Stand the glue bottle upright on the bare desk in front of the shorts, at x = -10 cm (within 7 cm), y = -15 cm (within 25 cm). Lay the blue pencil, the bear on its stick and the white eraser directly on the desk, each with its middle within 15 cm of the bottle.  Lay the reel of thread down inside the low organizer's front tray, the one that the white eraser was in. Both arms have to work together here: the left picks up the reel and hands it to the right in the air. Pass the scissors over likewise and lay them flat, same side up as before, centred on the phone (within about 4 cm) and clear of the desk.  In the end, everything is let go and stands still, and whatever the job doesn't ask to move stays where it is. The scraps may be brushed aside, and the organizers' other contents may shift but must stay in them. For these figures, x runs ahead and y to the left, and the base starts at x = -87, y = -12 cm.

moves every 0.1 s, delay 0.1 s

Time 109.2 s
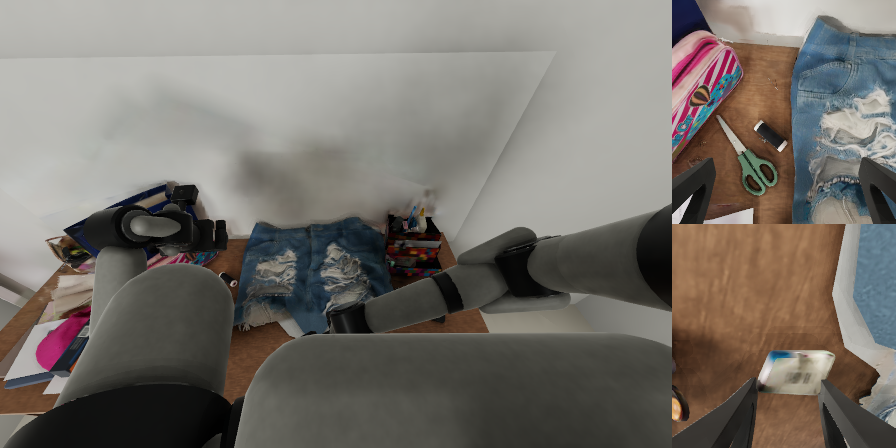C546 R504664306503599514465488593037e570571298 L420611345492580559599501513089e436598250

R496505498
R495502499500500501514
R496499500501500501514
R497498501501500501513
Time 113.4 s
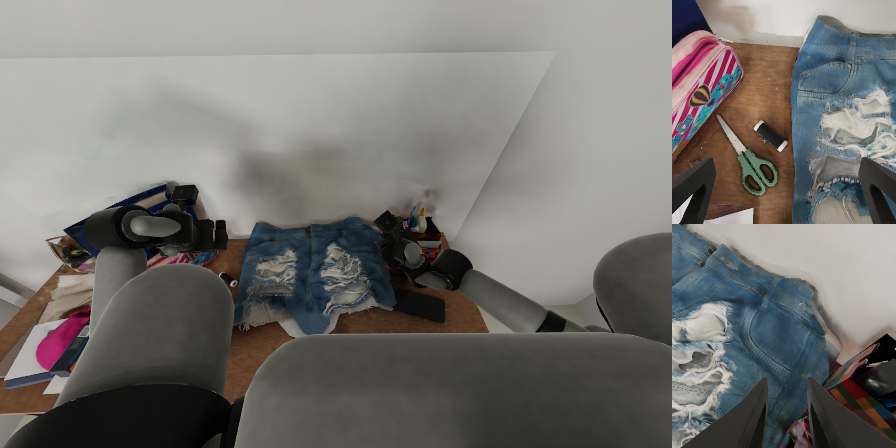C546 R532630365462549578579473555024e599589261 L420611345492580559599501513089e436598250

R519504504501507507500e489519477
R519502505502509512500
R524498508505512514500
R525499508505512514500
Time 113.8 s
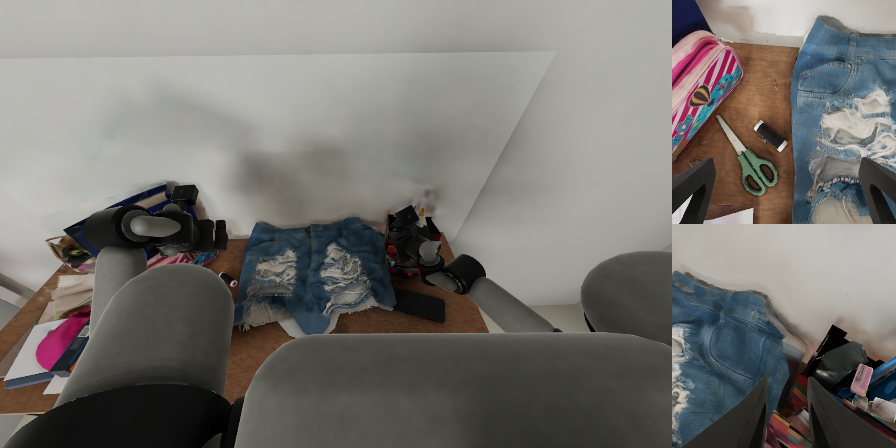C546 R541629369466541585587480544024e597593254 L420611345492580559599501513089e436598250

R524504505504512514500e474522477
R523503504505512514500e467524477
R517505501505512515500
R517507500505512515500
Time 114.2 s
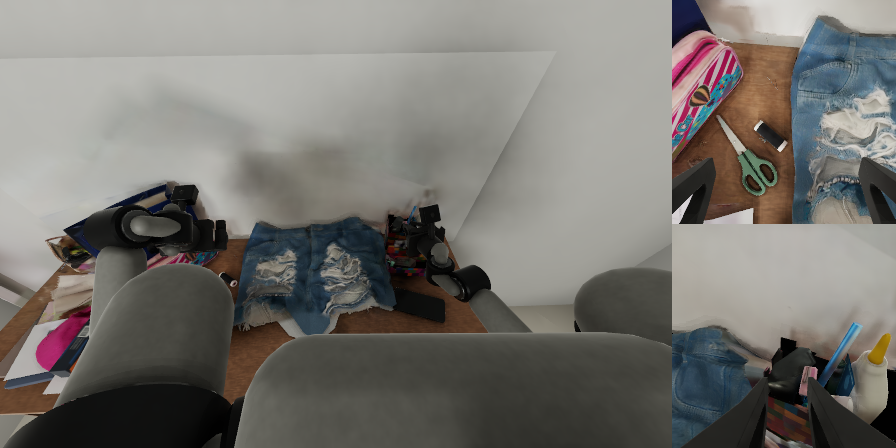C546 R553626373477524594597497525024e587602247 L420611345492580559599501513089e436598250

R520505504505512515500
R521504506505512514500e466514493
R512503503503507508500e471511494
R503504505501503504500
